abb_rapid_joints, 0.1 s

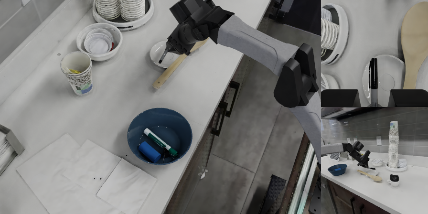R joints -13 136 135 -49 16 76, 590 -142 79, 53 -40 -75, -83 -5 -56, 7. Camera 254 554 895, 26 -49 -83, -89 -47 0
MoveAbsJ [-13.1,136.4,134.6,-49.2,15.5,75.8], vmax, fine, tool0;
g_MoveTo 7.4;

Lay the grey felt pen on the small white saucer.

MoveAbsJ [-14.1,140.3,137.4,-47.8,14.8,73.8], vmax, fine, tool0;
g_MoveTo 0.0;
